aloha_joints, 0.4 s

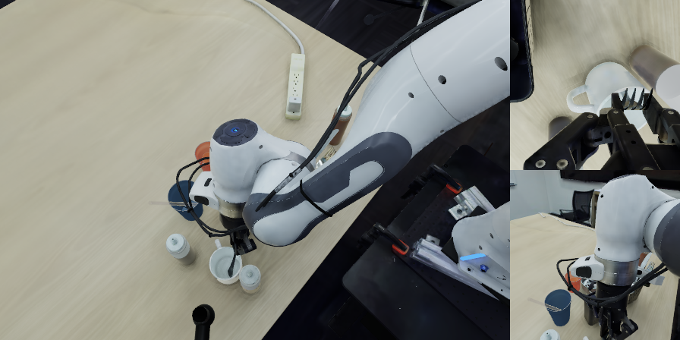R joints 22 27 22 -116 12 142 -42, 402 453 129, -18 22 -96, -94 26 24, 27. Camera 237 549 894, 33 -30 -90, -69 -73 -1
[0.392, 0.472, 0.387, -2.029, 0.203, 2.478, -0.726, 0.30]

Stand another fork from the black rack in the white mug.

[0.406, 0.497, 0.373, -2.004, 0.194, 2.493, -0.725, 0.50]
